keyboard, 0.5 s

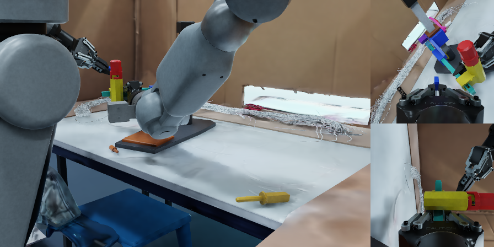R -164 170 1035, -38 0 93, 0 -100 0, 20. L -208 118 1073, 76 58 29, -9 54 -84, 8. Camera 272, 0 24 97, 100 -1 0

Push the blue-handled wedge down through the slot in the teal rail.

R> x20 L> a3 r18 s46 k27 q21 l17 x8
